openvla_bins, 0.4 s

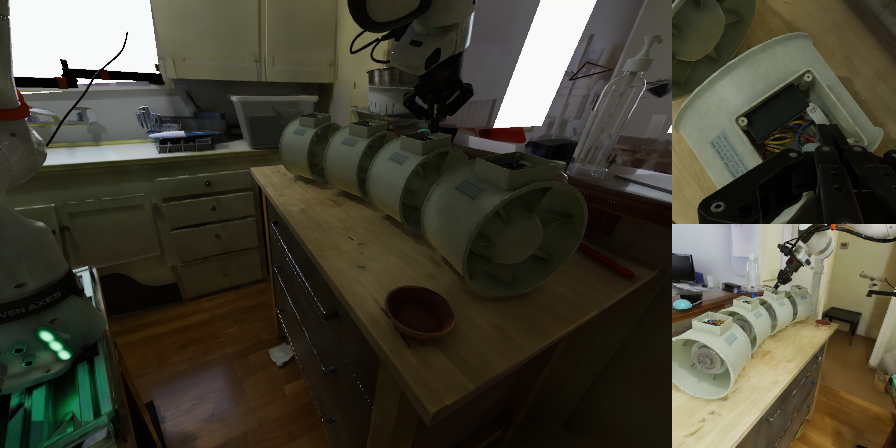R 211 -210 587, 24 49 84, 97 -4 -25, 5. Camera 321, 3 -89 -45

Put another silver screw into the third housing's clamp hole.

128 128 127 130 129 128 1
